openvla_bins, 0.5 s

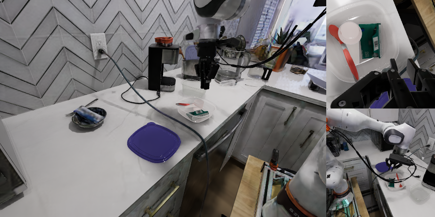R 170 -92 625, 3 96 29, 32 27 -91, 22. Camera 408, 6 -85 -53

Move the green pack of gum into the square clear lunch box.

done
